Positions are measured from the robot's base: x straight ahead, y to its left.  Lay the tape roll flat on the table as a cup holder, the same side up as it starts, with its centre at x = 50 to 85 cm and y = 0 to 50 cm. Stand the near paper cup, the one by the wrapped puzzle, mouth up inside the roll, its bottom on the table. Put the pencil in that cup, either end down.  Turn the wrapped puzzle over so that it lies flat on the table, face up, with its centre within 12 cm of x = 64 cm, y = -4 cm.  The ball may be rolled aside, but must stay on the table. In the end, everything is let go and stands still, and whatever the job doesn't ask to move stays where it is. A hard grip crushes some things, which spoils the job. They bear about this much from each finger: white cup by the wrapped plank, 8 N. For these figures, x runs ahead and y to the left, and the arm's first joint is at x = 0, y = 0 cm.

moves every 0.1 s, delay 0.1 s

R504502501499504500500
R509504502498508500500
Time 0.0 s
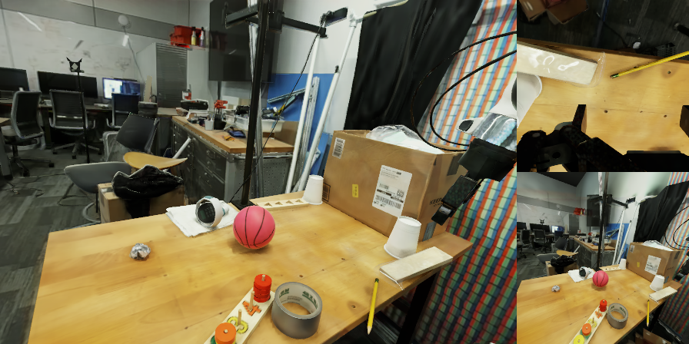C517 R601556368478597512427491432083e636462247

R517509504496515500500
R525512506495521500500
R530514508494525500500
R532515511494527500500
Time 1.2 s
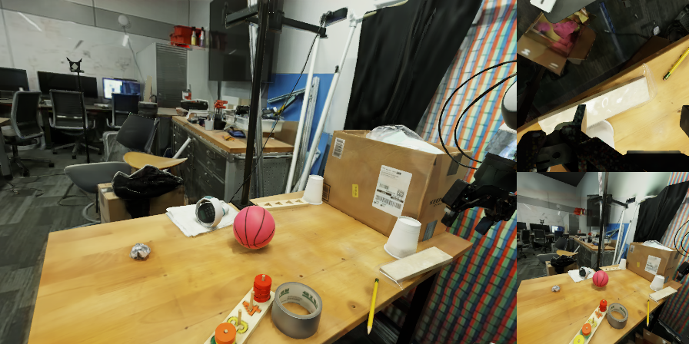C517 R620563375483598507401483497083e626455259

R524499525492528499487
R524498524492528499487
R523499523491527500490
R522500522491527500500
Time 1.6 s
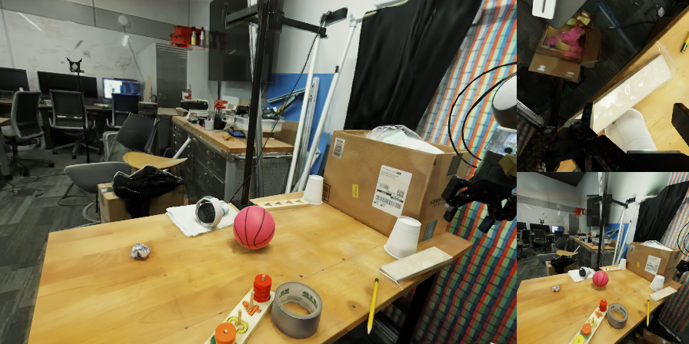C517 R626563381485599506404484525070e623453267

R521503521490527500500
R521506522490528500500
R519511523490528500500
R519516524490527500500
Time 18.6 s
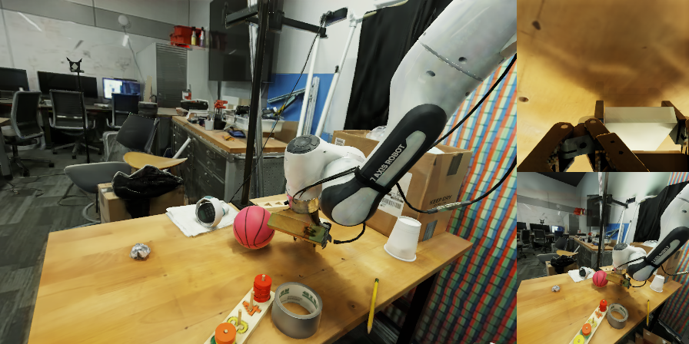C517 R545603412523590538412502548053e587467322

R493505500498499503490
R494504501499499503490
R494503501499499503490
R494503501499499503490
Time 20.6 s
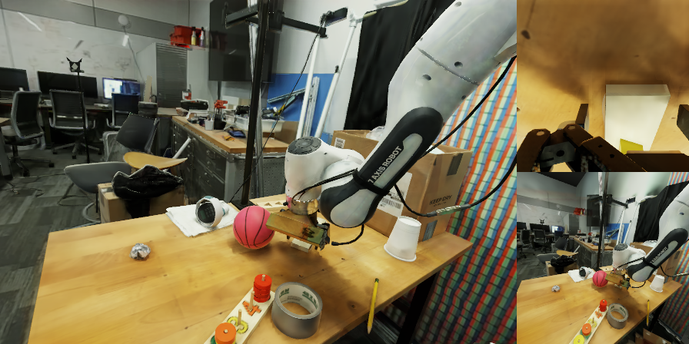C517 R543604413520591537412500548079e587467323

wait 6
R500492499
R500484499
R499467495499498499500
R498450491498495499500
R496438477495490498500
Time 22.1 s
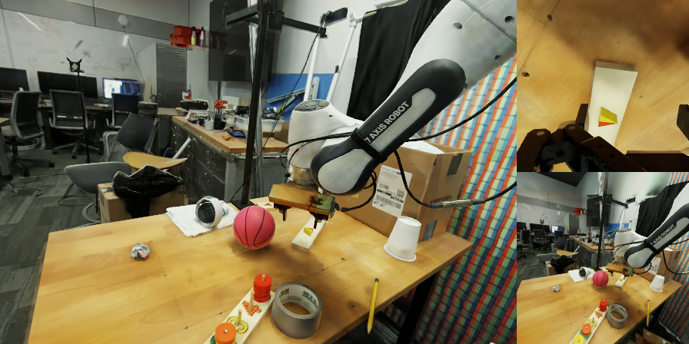C517 R536582405512595530404503529079e593459309

R501456442487478494500
R501471443487478494467
R500482444487478494467
R498496444487478495470
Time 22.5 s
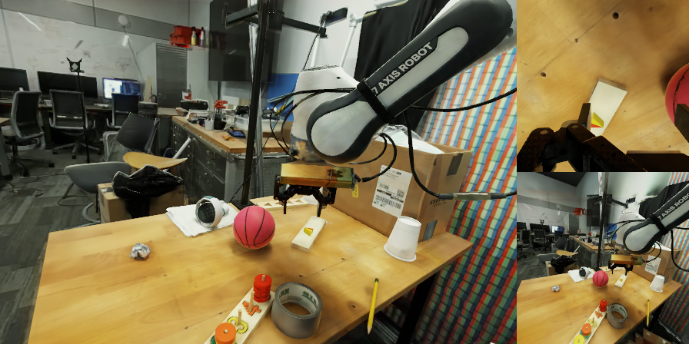C517 R534572391509597521400508505067e596454297

R496506444486478495479
R496513444486478495487
R495516445486478495500
R499510458490485495500
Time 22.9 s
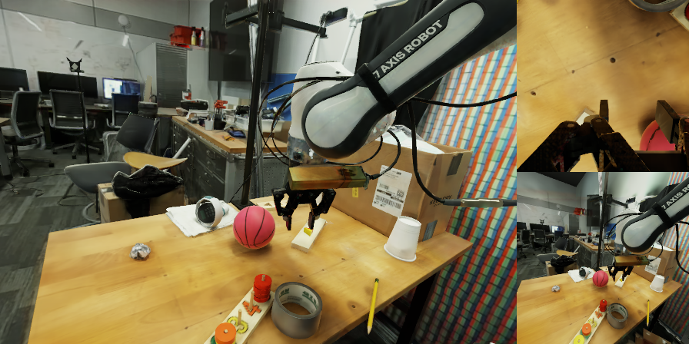C517 R531575377508599510402509481045e596453294

R498509459490485496500
R497509457489483496500
R495511451487480495500
R493511448487479495500
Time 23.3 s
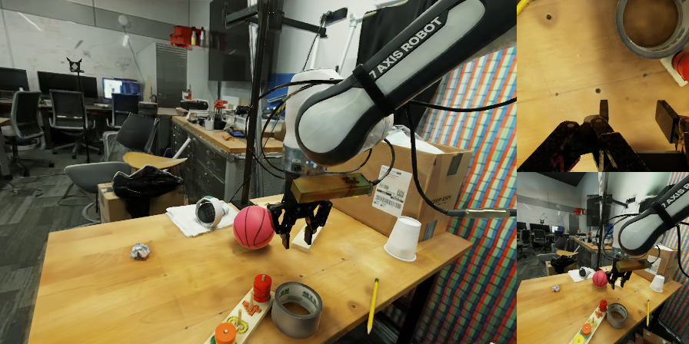C517 R528579366508600501407508463045e596453293

R492511447486478495500
R492510450487479495500
R495507462489484496500
R497505467491487496500
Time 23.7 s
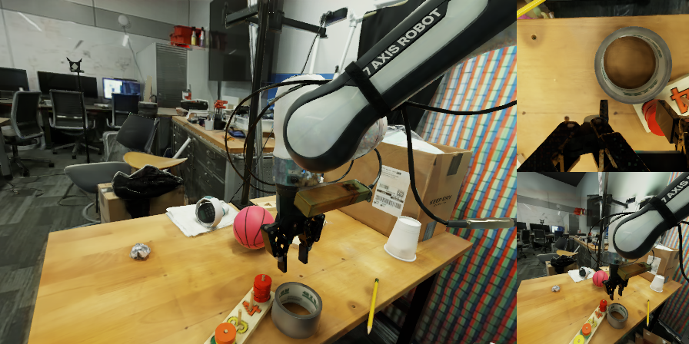C517 R525582353512599493418505443045e594453292

R498504471491489496500
R499503473492490496500
R498502476493491496500
R498501479494493496500
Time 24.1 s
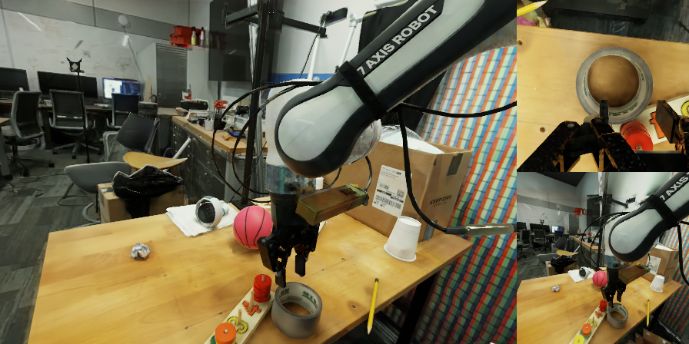C517 R524584347514598488425502434045e593453293

R499500484495495496500
R500499486495496497500
R499499486495496497500
R499499485495496497500
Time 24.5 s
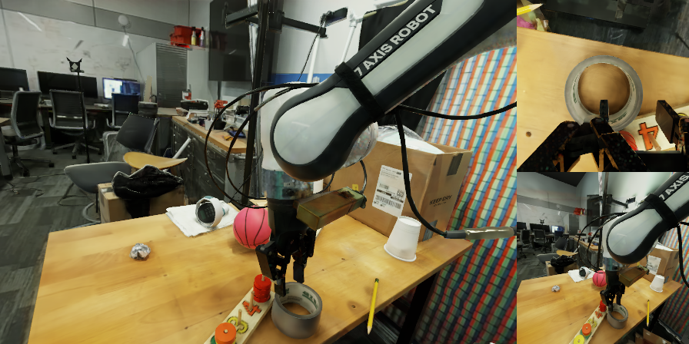C517 R523585344515598486428501430045e593454293

R498499484495496496500
R498498485496496496500
R499497489496498496500
R499497492497499497500
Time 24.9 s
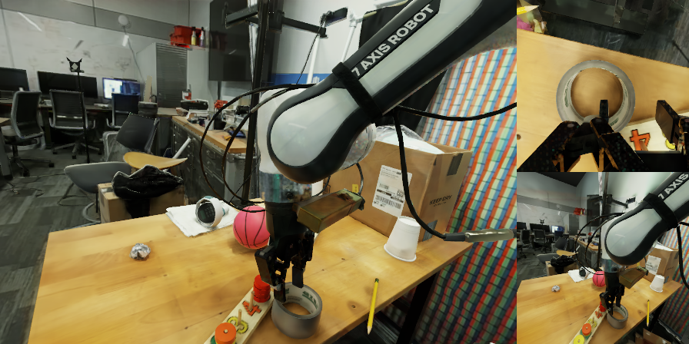C517 R523586341516597484431500428045e592454293

R500496494497500497500
R500497494498500497500
R501497494498500497500
R500497495498500497500
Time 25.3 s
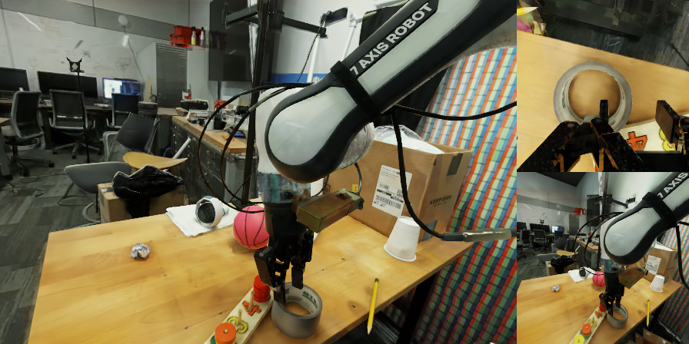C517 R523585340517597483432499427045e592454293

R500498497
hold
hold
hold
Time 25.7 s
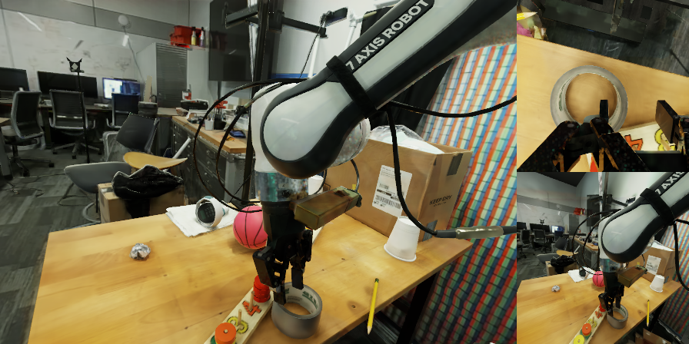C517 R522585339519596482432499427045e591454294

hold
hold
hold
hold
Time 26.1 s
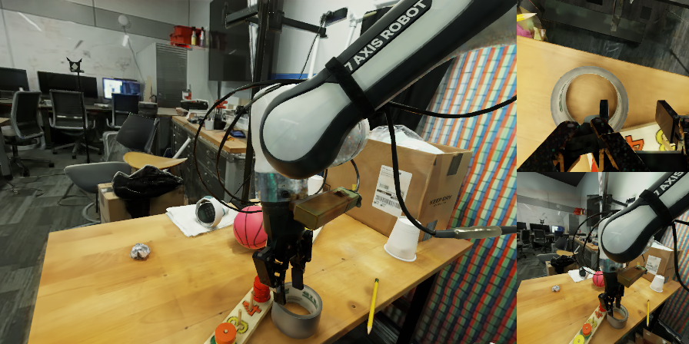C517 R523585339519596481431500427045e591454294

R500506501
R500512501
R500521501
R500527502
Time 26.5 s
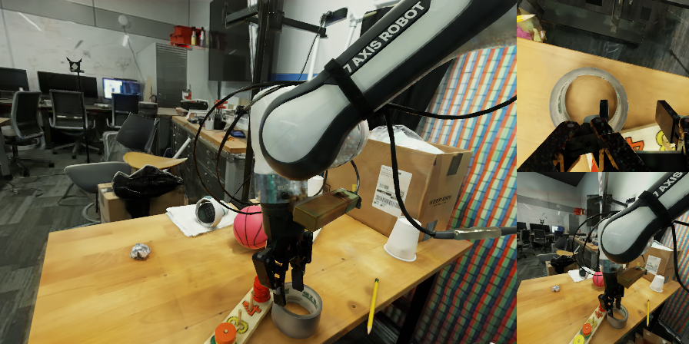C517 R523586339520596480431499428045e590455295

R499528504
R499527504
R499524504503499502500
R499520504503499502500
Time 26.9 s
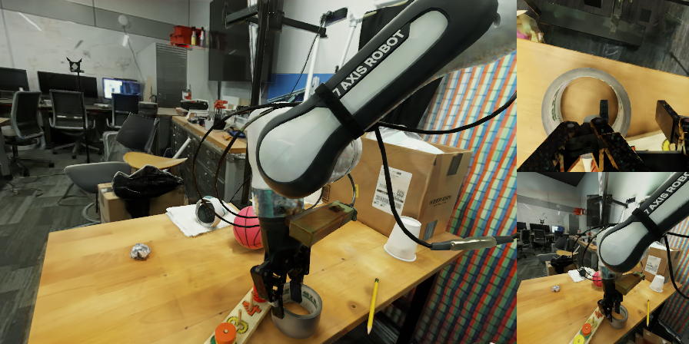C517 R523593339520596479431499428045e588456299

R500517503503499502500
R500515503503499502500
R500514503503499502500
R501514503503499502500
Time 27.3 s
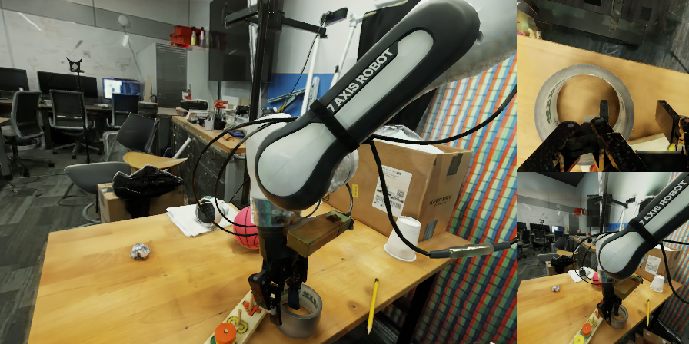C517 R522597339520596479431499428045e586457301

R501513502503499502500
R501510502503499501500
R501507502503499501500
R500505503503499502500
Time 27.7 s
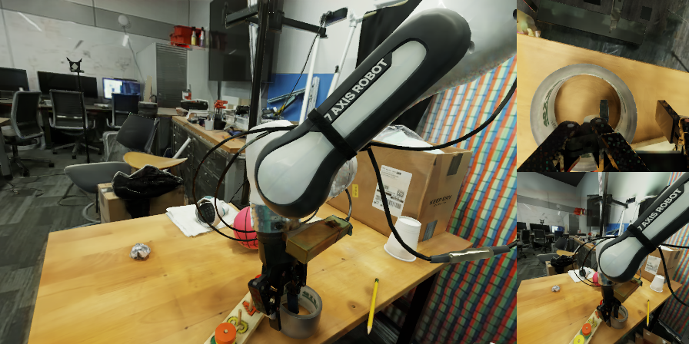C517 R523599339520596479431499428045e585458303

R500504503503499502500
R500504503503499502500
R501504502503499501500
R502502501
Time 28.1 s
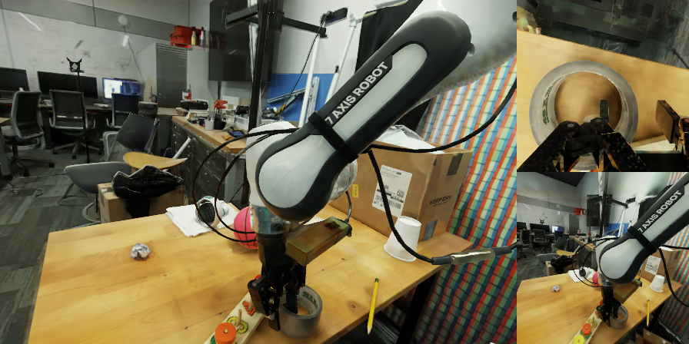C517 R522600340519596481431500427045e585458303

hold
hold
hold
hold
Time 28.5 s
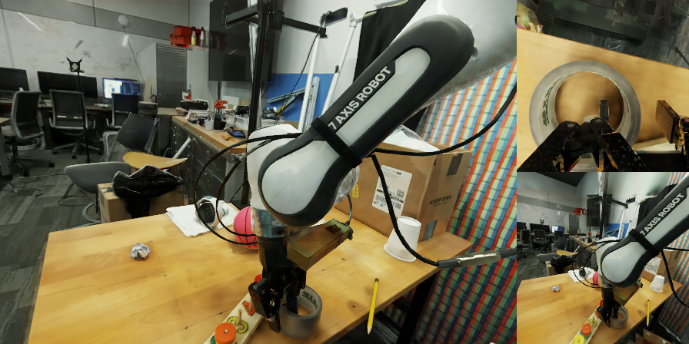C517 R522600340519597482431500427045e585458303

hold
hold
hold
hold
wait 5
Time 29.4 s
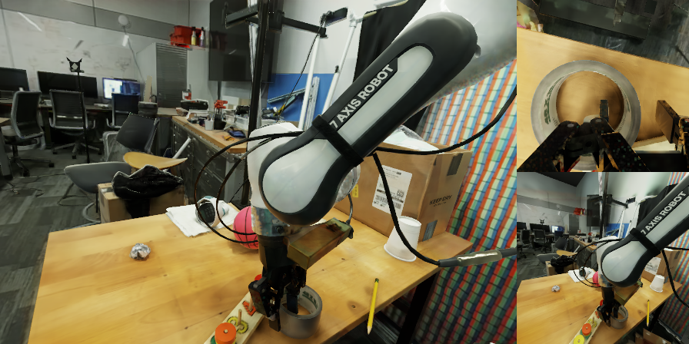C517 R523600340519597483431500427045e586458302

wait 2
R500500499499500500460
R500500499499500500460
R500500499499500500460
R500500499499500500467
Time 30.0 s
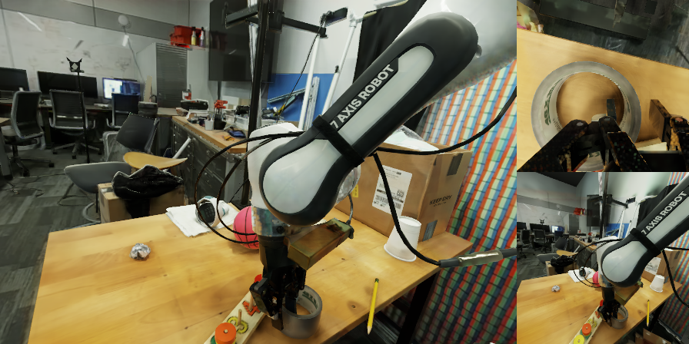C517 R523600340519597483431500427025e586458302

R500500499499500500476
R500500499499500500484
R500500499499500500491
R500500499499500500492
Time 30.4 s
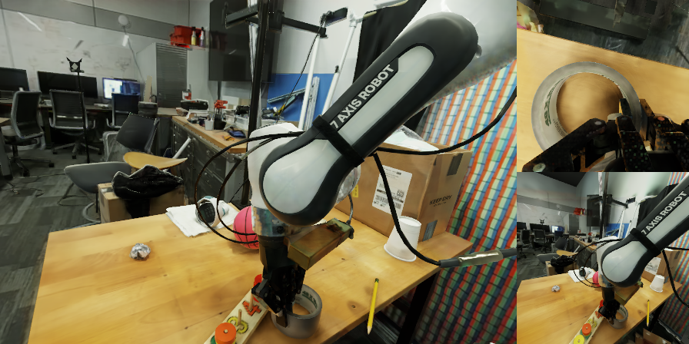C517 R523600340519597482431500428009e586458302

R500500499499500500492
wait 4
R503494500
R506488501
R516480507500497500492
R524472515501495501492
R530476526501490501492
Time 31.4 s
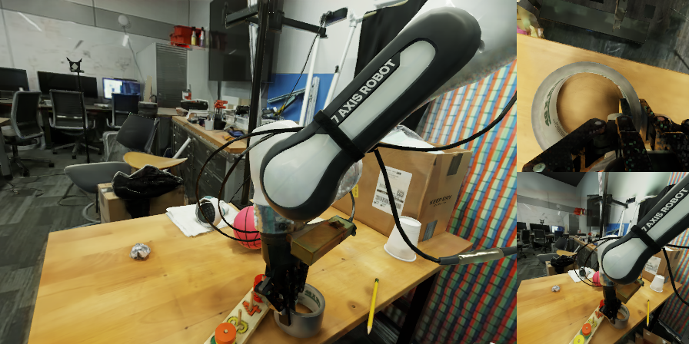C517 R525597340520596481432500426009e587457301

R533482534501486501492
R532490537502484501492
R525496543502482500492
R517498547502480500492
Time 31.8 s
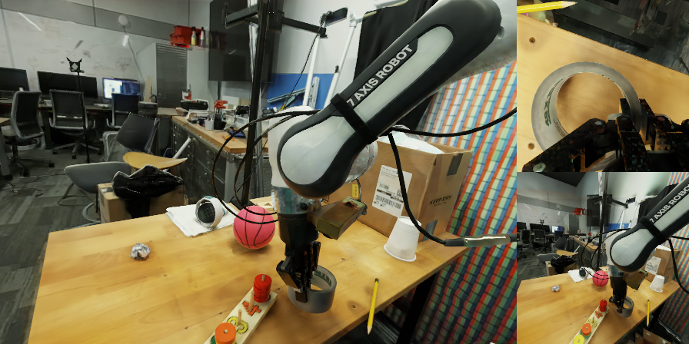C517 R534593350521596483443498418009e591455299

R509499546502481500492
R497499550502480500492
R490502552501480499492
R486504549501482499492
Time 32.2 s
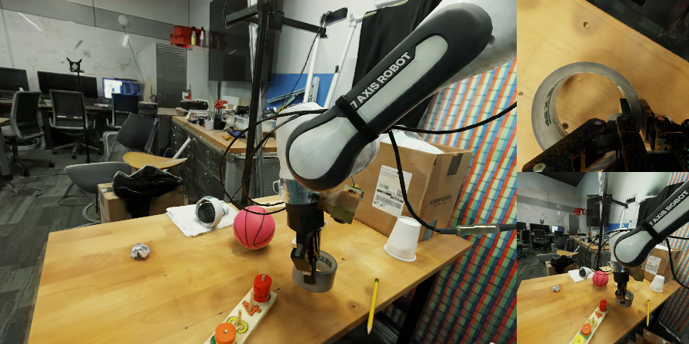C517 R536591361523597489459499409009e591456302

R484508545500484499492
R483511540500487499492
R484512535500489499492
R486511530500491499492
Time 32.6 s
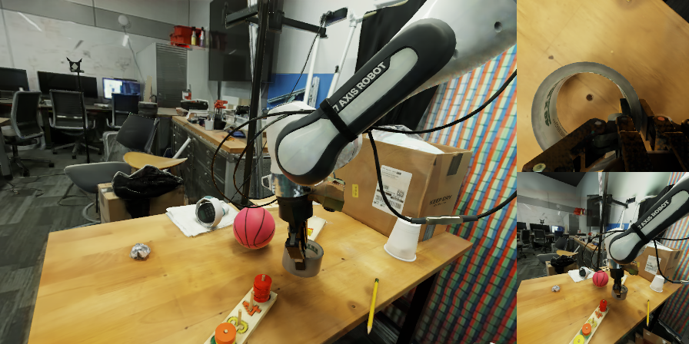C517 R533592371524597492472499404009e588459308

R490513523500494499492
R493514517501496499492
R496514513501497499492
R496514511502497499492
